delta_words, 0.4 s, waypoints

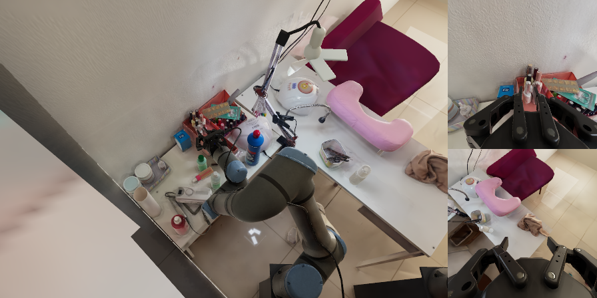R 931 864 415, 1 89 46, 100 0 -3, 87. L -106 1111 665, -49 34 80, 85 0 52, 27. Camera 1281, -1 89 46, 100 1 0

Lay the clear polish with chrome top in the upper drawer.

R open 1 L down 4 away 2 tipaway 0 close 7
